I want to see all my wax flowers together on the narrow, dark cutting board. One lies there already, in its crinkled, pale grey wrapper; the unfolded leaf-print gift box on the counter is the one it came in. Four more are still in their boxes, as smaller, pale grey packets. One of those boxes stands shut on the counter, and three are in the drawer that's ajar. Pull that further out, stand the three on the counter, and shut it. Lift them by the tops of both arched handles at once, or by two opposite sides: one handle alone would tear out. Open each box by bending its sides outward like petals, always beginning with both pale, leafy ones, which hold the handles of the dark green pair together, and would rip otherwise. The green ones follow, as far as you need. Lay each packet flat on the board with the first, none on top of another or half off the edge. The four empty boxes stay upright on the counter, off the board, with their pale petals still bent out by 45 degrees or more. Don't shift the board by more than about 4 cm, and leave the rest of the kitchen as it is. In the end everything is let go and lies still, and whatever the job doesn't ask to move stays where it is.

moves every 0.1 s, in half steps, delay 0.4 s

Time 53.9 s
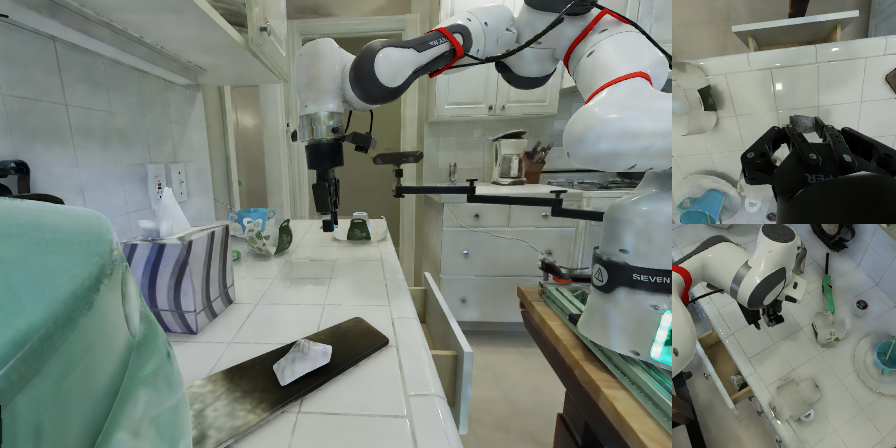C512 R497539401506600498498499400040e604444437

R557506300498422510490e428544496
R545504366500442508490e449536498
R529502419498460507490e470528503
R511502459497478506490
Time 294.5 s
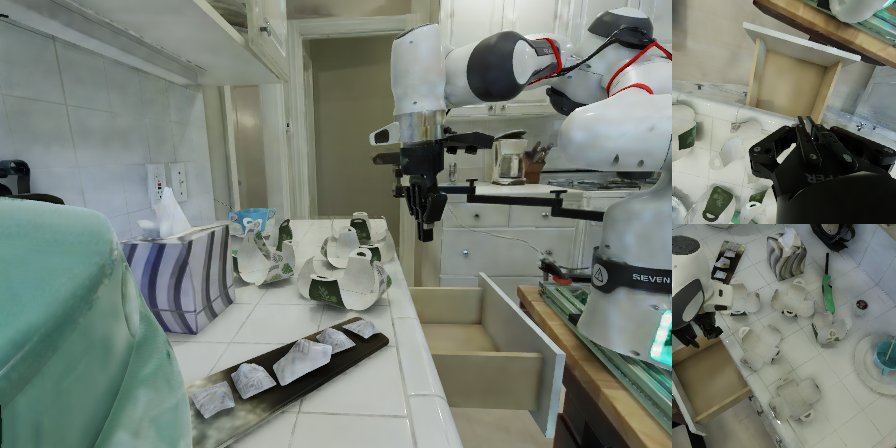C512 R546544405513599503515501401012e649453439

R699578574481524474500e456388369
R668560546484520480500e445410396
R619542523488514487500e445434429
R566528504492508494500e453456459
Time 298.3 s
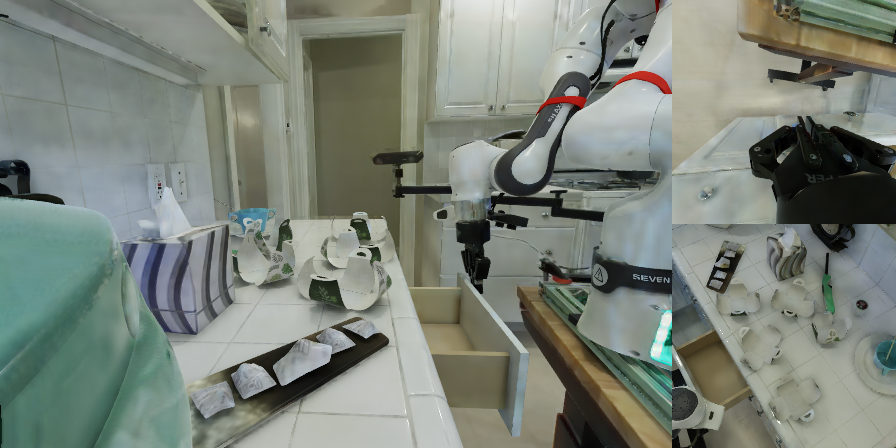C512 R585584435508599487491488401012e649430417

R509498489500496494500
R508498488500496494500
R506498489500496494500
R506498492
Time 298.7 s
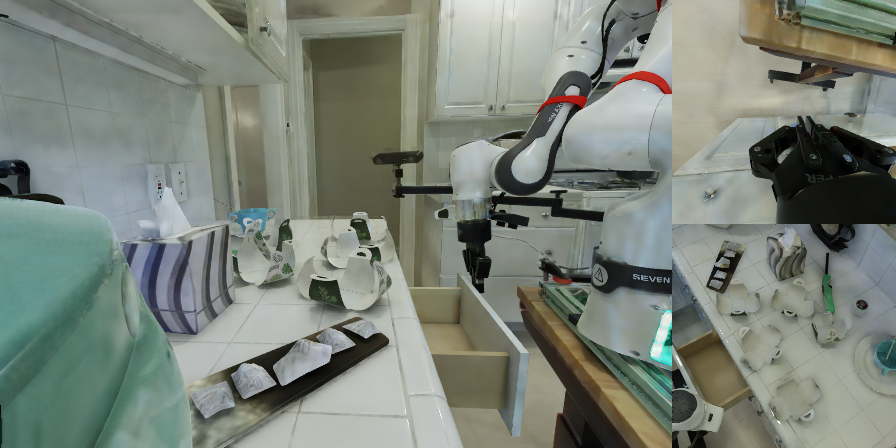C512 R585584436508599487491488401012e649430416

R506500495
R504500499
hold
hold
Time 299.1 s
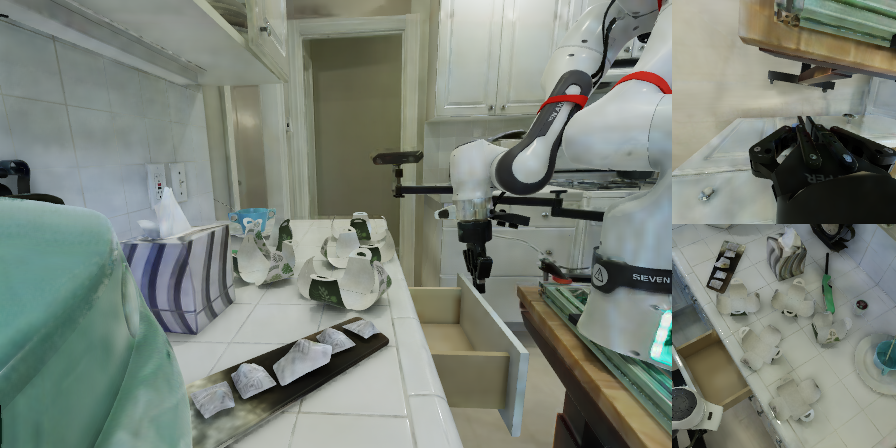C512 R586584434510599487493488401012e649429416

hold
hold
R472502502501504516500
R448504502502504531500
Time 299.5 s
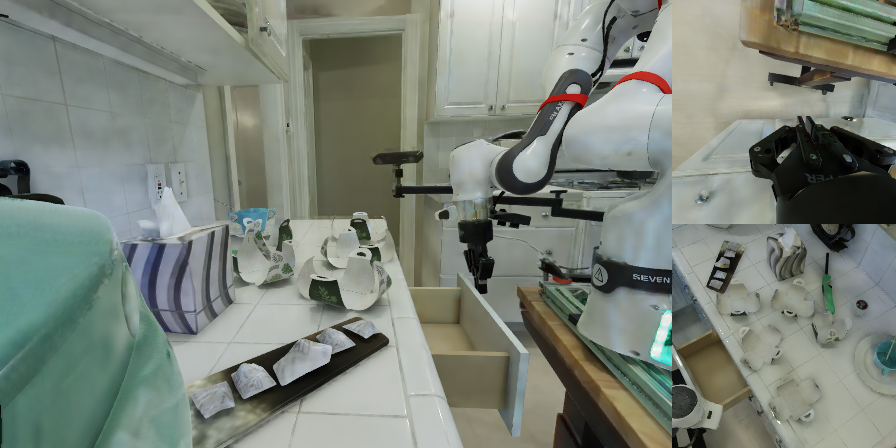C512 R587584434511599487493488401012e649429416

R425506504502506547500
R415510500501506557500
R398516496501506559500
R379518492501506559500
R390514490500504547500
R382516490498504542500
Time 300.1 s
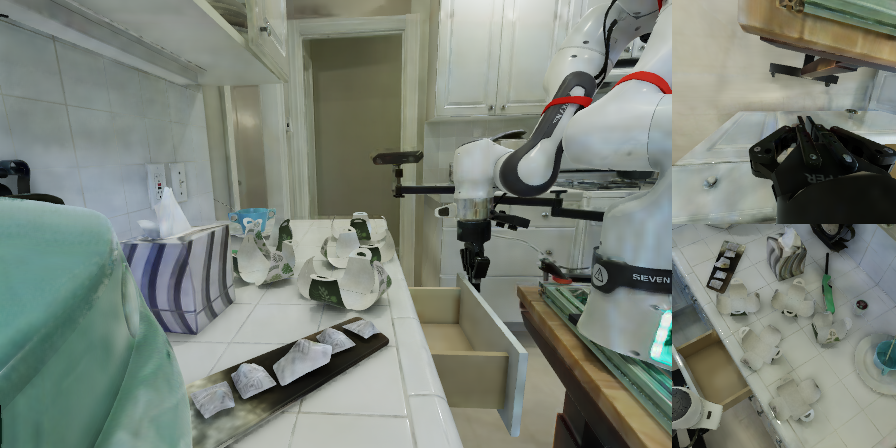C512 R581584436498600490494490401012e651431417

R376518492498504542500e535616591
R396516493497502535500e531602578
R391516492494502538500
R386516491494502541500
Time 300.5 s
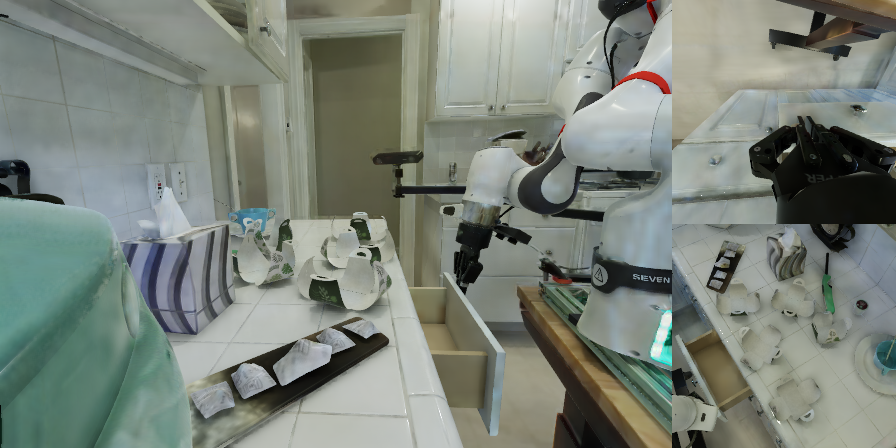C512 R571586436476597494493492401012e657439424

R377516491494502541500
R369516491493504539500
R363516490492502529500
R363516490492500521500
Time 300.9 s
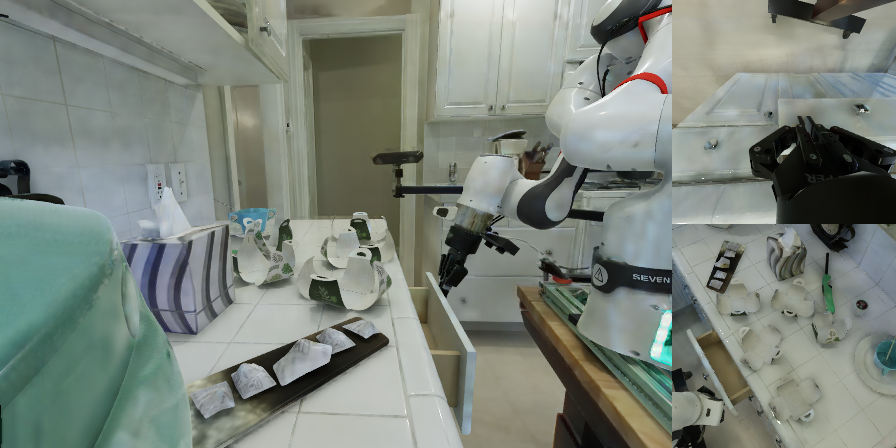C512 R560587437463593497493494400012e661450431

R389516489494500514500
R404512488495498510500e473582550
R420512490497498508500
R427512489495500507500
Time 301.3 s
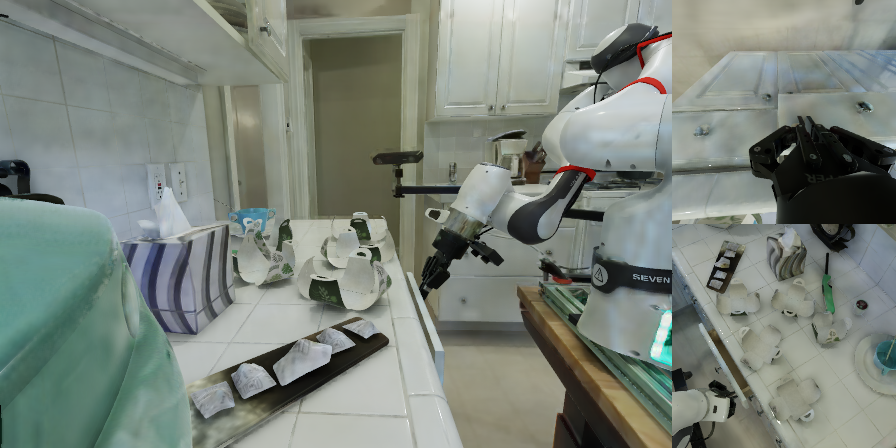C512 R547588437451587497492492401012e665464438

R431512487497500506500
R441512486496500504500
R450510487497498506500
R450504487495498507500
